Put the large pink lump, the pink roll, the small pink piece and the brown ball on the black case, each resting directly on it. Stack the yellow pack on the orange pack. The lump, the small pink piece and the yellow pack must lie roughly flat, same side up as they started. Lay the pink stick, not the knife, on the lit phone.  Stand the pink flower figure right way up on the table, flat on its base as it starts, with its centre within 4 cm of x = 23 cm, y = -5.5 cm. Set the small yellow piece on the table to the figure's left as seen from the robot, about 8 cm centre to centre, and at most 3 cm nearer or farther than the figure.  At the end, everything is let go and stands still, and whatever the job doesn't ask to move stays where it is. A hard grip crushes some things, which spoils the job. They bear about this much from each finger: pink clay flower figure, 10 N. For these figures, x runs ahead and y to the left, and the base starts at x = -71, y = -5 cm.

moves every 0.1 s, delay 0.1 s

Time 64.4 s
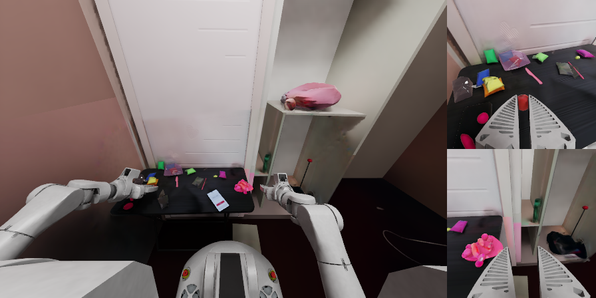C530 R563641388500558581600502498059e552602238 L397638387513569571597505478021e389568241 E500530

L481498506501479499490
L480496507502479499490
L480496508502478499490
L479497508502478499490
L480496508502479499490
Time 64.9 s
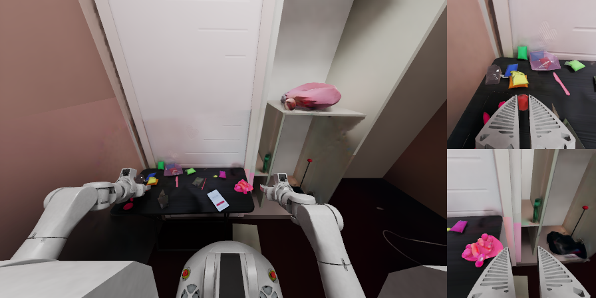C530 R563641388500558581600502498059e552602238 L384638387484568571598505517021e402585243 E500530

L478497508501479499490
L474496509501478499490
L472497509502478500490e527513530
L470502510502481500490e514505525
L469508511502485499490
